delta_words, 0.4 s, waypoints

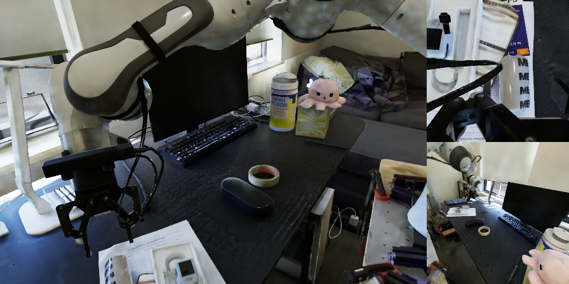R -212 382 373, 20 87 -46, -91 0 -41, 70. Camera 483, -2 43 90, 100 5 0

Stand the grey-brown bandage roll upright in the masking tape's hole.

R left 3 down 75 away 2 tipaway 0 open 1
